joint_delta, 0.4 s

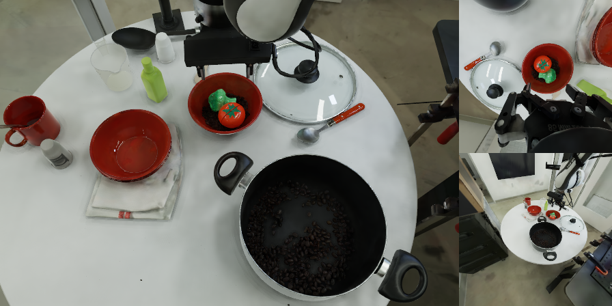R joints -17 48 3 -100 -6 146 75, 629 -160 112, -2 0 -100, 100 9 -2, 88. Camera 580 302 667, 5 -46 -89, -100 -7 -2

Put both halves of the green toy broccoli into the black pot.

R508507493510511503503500
